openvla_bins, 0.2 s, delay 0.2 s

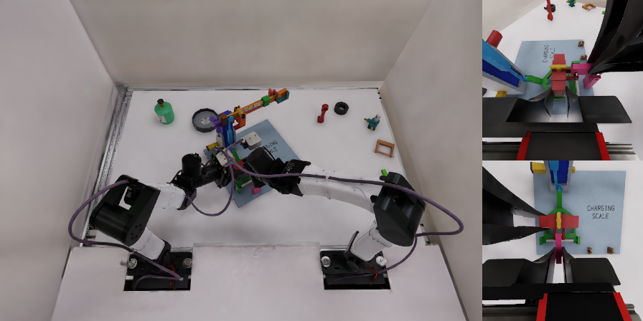R 42 47 940, -35 -17 92, 86 -45 25, 12. L -19 33 985, 84 -29 46, 50 75 -44, 24. Camera 950, -1 -50 -87

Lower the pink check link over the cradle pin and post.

128 129 130 128 128 128 0 128 128 128 128 128 128 0
